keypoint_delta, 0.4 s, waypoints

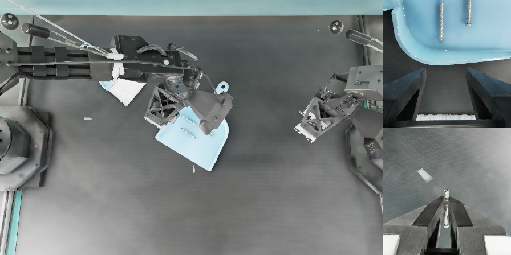R 256 750 230, -6 100 2, -65 -3 -76, 2. L -52 744 258, -3 100 0, -55 -1 -83, 37. Camera 806, -2 96 27, 100 2 0

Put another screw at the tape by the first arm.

R524509503500501496506501503 L520491489504502498510500504
